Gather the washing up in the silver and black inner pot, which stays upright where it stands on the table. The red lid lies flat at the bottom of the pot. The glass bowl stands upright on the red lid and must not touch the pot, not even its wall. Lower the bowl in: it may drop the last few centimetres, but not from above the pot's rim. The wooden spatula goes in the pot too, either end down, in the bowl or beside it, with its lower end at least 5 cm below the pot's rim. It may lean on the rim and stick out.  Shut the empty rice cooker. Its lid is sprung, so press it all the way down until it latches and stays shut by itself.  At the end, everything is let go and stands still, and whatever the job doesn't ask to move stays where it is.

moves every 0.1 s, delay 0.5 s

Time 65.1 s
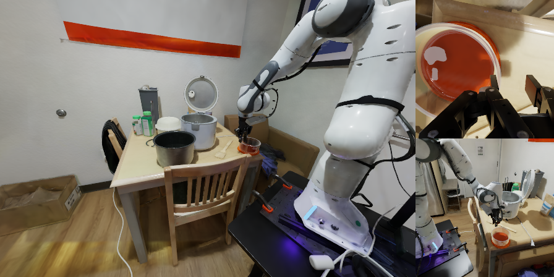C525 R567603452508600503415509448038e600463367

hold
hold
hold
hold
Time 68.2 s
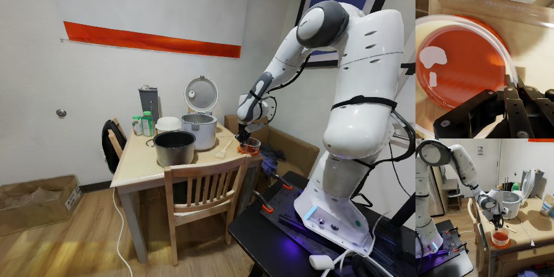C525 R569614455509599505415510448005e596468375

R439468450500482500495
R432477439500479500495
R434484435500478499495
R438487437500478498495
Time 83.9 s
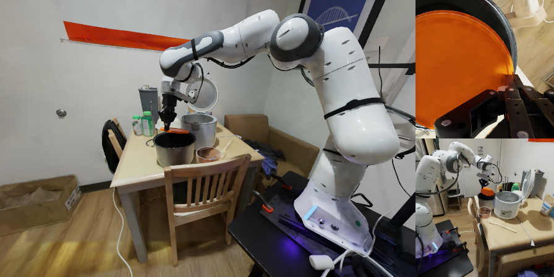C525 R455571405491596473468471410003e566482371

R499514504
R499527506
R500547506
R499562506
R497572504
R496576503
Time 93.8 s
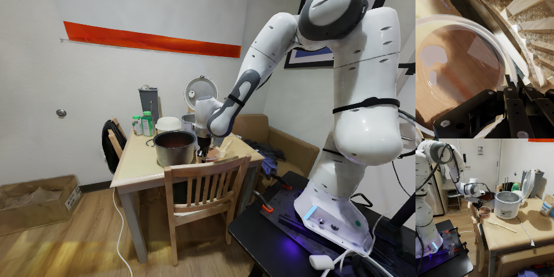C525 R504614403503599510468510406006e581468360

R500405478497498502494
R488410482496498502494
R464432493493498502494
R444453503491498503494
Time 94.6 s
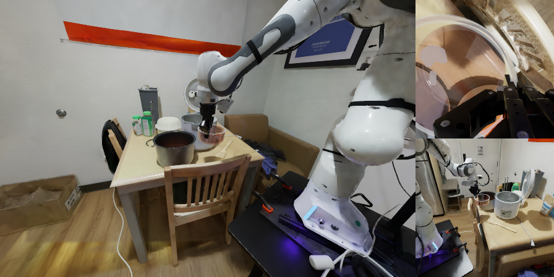C525 R505572398502600508466509406006e600458345

R415501521487497502494
R420497519488497503494
R438494513490497503494
R453491508492497503494
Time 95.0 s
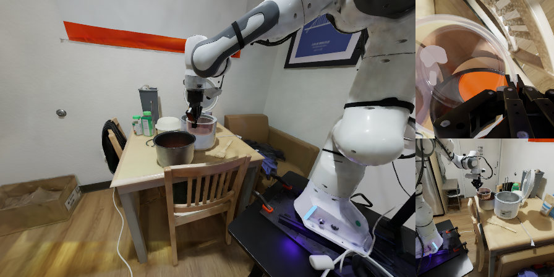C525 R487563401499600502465501406006e592461350

R471488503493497502494
R484486499495497502494
R491485496495497501494
R496485495496497501494
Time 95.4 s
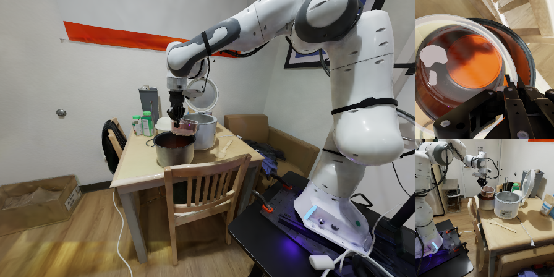C525 R465567408497600493465493407006e574472362

R497486494496497501494
R498487494496497502494
R499489495497497502494
R500493497498498501494
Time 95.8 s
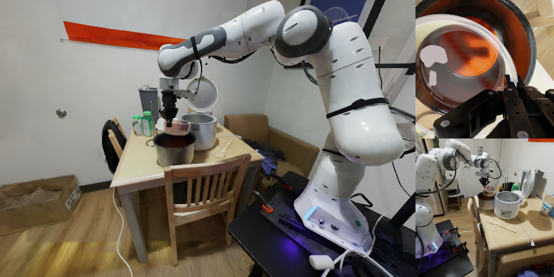C525 R457568411497599490465490407006e566480367

R502497499
R503499500
R502500500
R502500500
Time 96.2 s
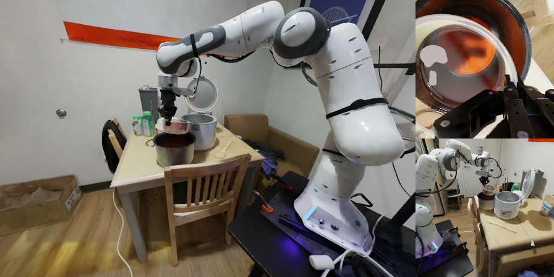C525 R455566410496599488467488407006e566480367

hold
hold
hold
hold
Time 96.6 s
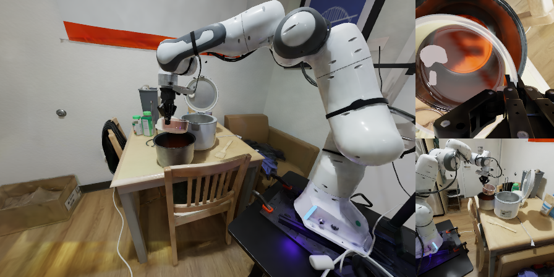C525 R455564409496599487468486406006e566480367

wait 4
R502514500
R501527500
R500546501
R497561503
R495571504
R495576505
R494570506
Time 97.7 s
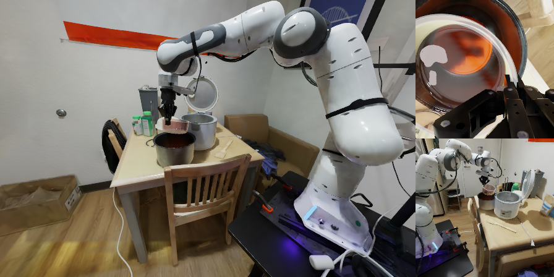C525 R456566409497599486468486406006e566480368

R494562507
R494545508502499502494
R494532508503499502494
R494521508503499502494
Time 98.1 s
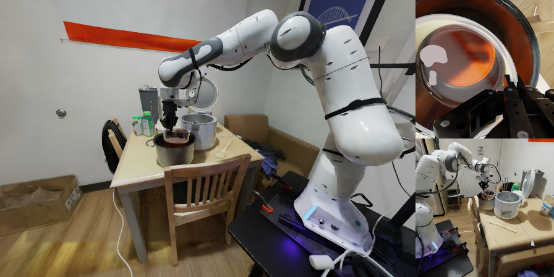C525 R457581408497599485467485407006e564483369

R494516507503499502494
R494511507503499502494
R495509507503499501494
R495507507503499501494
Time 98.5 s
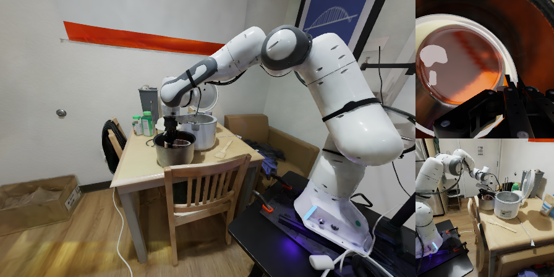C525 R457599408497599484467484407006e561488372

R495506507503499501494
R495506507503499501494
R495506507503499501494
R496505506
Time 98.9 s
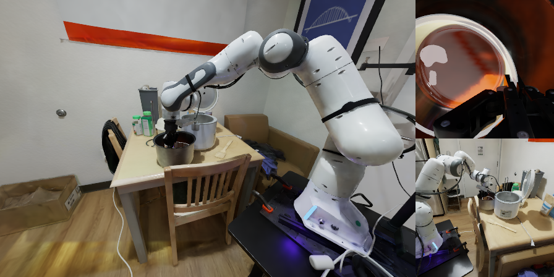C525 R457603408497599484467484407006e560490372

R496504505
R497502502502500500518
R497499501501500500518
R497498500500500500517
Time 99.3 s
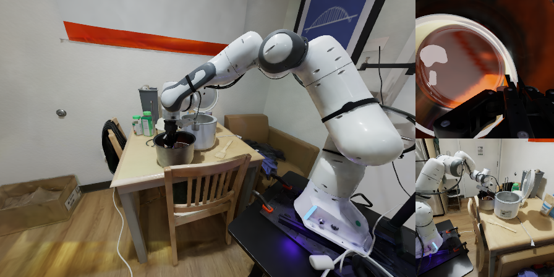C525 R457603408496599485467484407006e559490372

R500500501500501500509
R503503500
R504504499
R504504497
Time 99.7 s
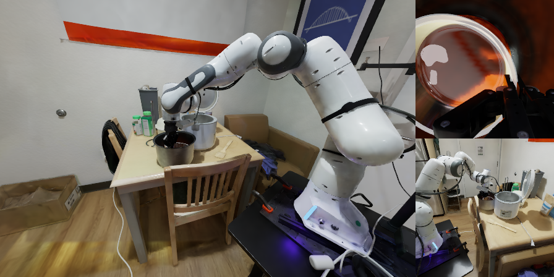C525 R456604409496599487468486406011e559491372

R503504497
R503503497
R502502497
R501500498
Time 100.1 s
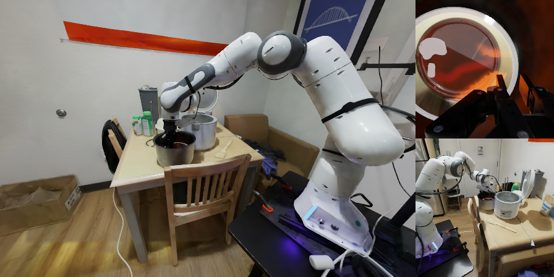C525 R455603410495599488468487406024e559491372

hold
hold
hold
hold
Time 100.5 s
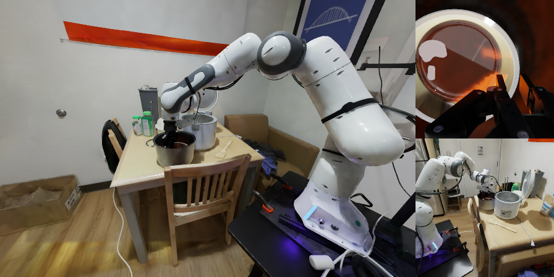C525 R456604410496599487468486406024e559491372

hold
hold
hold
hold
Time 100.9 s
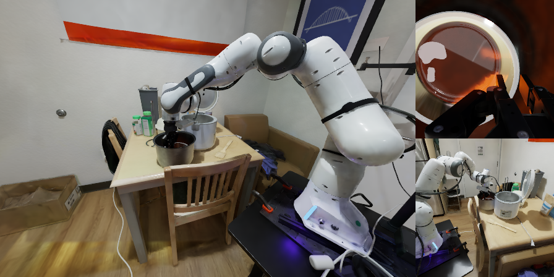C525 R456604410496599487468486406024e559491372

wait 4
R501486500
R501473500
R501449499
R503430498
R517426499499496500500
R531430500498492501500
R555457502498486502500
R575482502498481503500
R589501501498477503507
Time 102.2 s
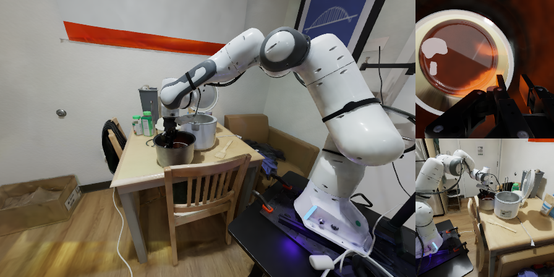C525 R455597410495599488468487406024e561487371

R593508500499476505507
R592509499500475506508
R591507498500475507500
R589504498501475507500
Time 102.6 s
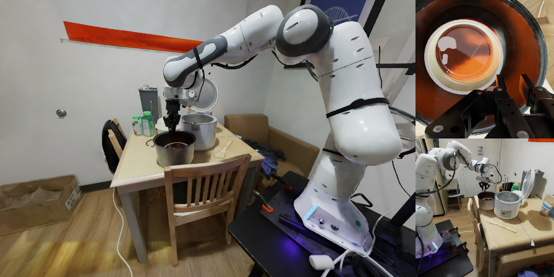C525 R462577411494599488475487404024e570478367

R588503499501475508500
R586502501502475508505
R585502503502475509505
R582506512502474509507
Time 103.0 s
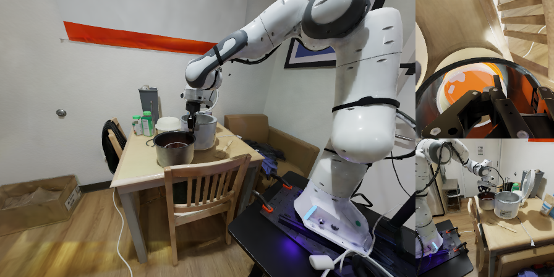C525 R488579413496599484497484401033e584467363

R578510520502472510500
R565518536502470511500
R552525550502469511500
R531532563502470511500
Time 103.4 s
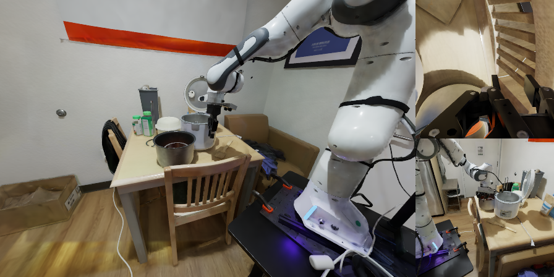C525 R515581414496598481522483404037e597461356

R514539573502472510500
R499544581501473509500
R490547588501474508500
R487549592500474508500
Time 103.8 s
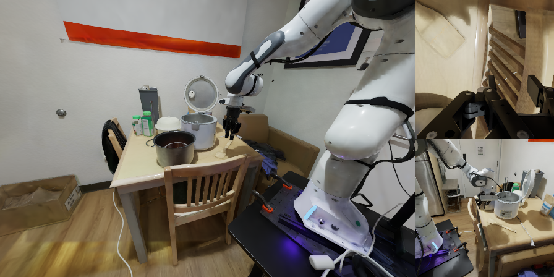C525 R539585419494598480548485413042e604458352

R486550594500475508500
R488547587500477508500
R489543579499478507500
R490533561499482506500
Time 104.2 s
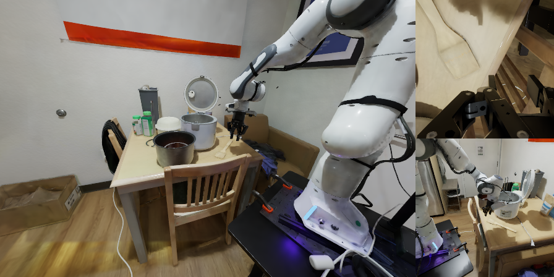C525 R548594436492598479570491429042e601462363

R490524547499486505500
R490514531499491503500
R491507520499493502500
R493503512499495502500
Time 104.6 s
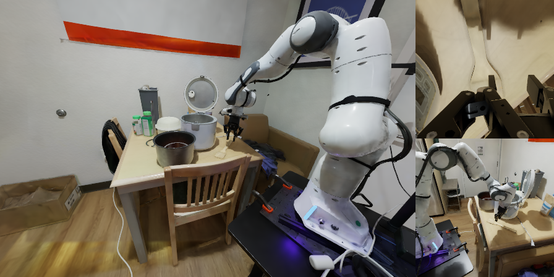C525 R547606459491597479584496446042e594473382

R495502509499496501500
R497502507499496501500
R498503507499496501500
R499504507499497501500
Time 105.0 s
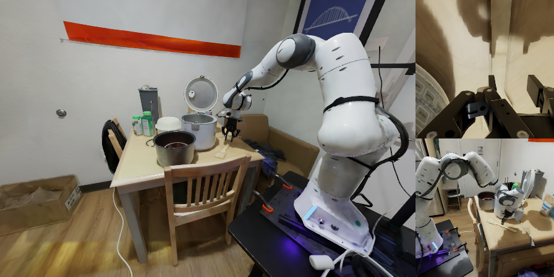C525 R546613470490597478589499455042e592483393

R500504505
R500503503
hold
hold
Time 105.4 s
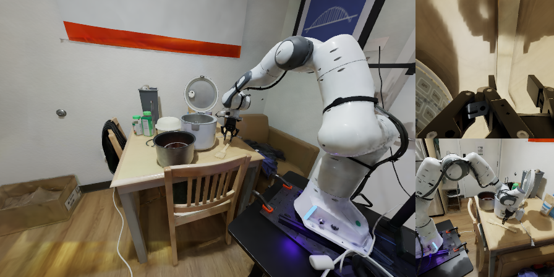C525 R545613472489597477591500457042e591484394

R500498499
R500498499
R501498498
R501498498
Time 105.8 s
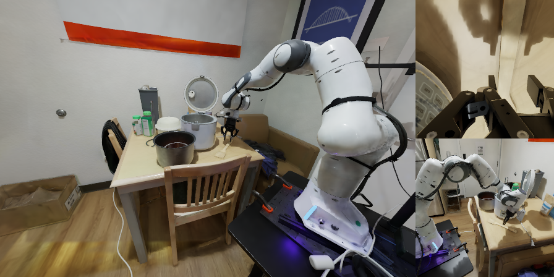C525 R545614473489596476591500459042e591486395

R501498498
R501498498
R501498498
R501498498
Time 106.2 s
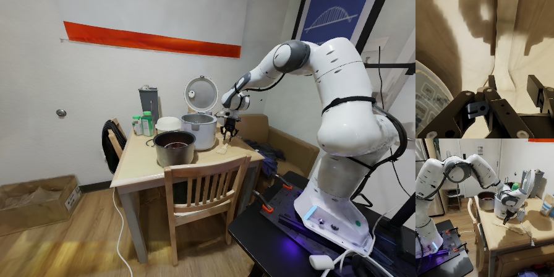C525 R544614473489596476591500459042e591486396

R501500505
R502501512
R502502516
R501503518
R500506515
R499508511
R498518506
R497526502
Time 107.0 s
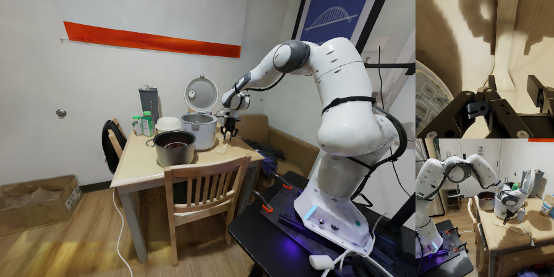C525 R545614474489597476591500459042e591486396

R496530500
R495531500
R493526502
R493521504
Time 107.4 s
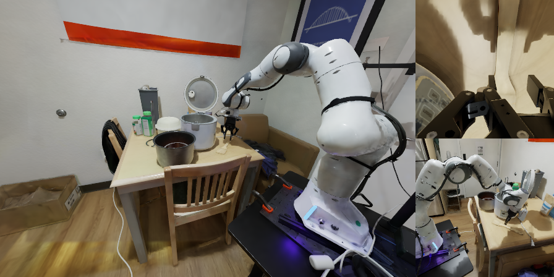C525 R545613476489597476591500459042e592488397

R494514505503500501500
R494508506503500501500
R495505507503500501500
R495504507503500501500
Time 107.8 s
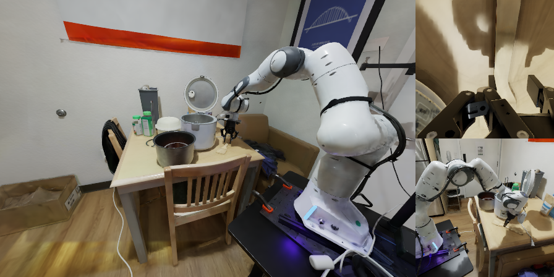C525 R546620475490596474591498459042e591491399

R495504506503500501500
R495505506
R496505504502500500460
R497505502502500500460
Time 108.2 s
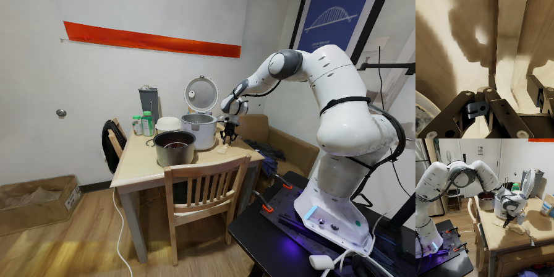C525 R545623474490596474591498459042e590492400

R498503502501500500460
R499501501500501500470
R501500500500501500477
R501500500500501500477
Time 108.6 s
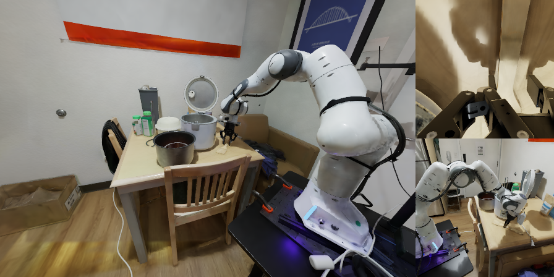C525 R545624475490596475591499459041e590493400

R501500500500501500477
hold
R501486500
R501471500
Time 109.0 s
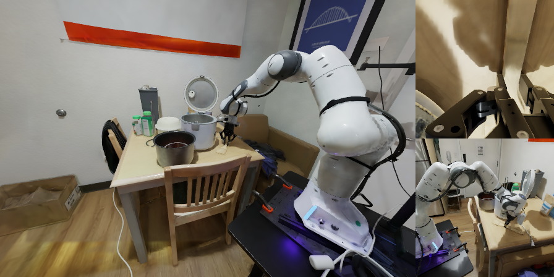C525 R544625476489597476591500459023e590493400

R500446492499503499490
R500424482498505498490
R499412462497509497490
R500410445496513495490
R499414431495515494490
R499418425494517494490
R491423425494522492490
R485426428493528490490
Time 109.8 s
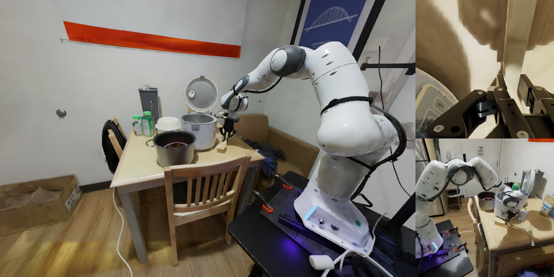C525 R542614477488597478590501456023e591488396

R472431432492536487490
R463436437492543485490
R454442443492547483490
R448445448491548482490
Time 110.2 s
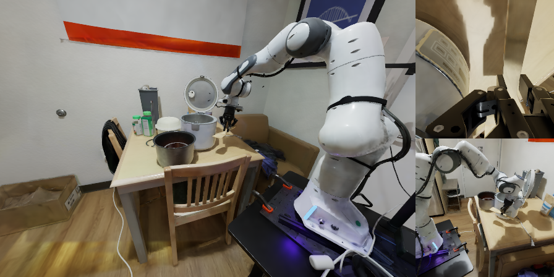C525 R538589464489597477582495444023e594474383

R443448453491549482490
R440450457490549482490
R436458459490551481490
R432466461490552481490
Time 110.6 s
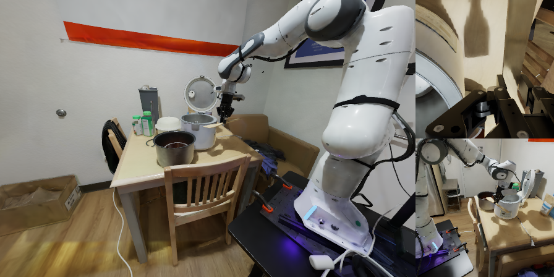C525 R526568445492596474551481416023e595465369

R436480467491553478490
R441490471491553476490
R445499475491553475490
R446504478491554475490
